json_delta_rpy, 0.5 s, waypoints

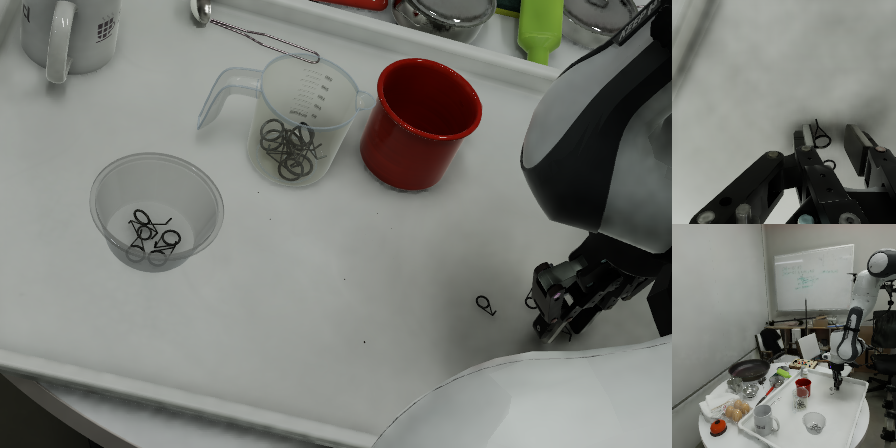R 448 -120 24, 0 2 -100, -56 83 1, 30. Camera -93 177 705, 64 -11 -76, 14 -95 26

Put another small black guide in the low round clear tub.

{"arm": {"position": {"x": 2.3, "y": -1.8, "z": -3.7}, "rotation": {"roll": -1.0, "pitch": -0.1, "yaw": 0.3}, "grip": 0.33}}
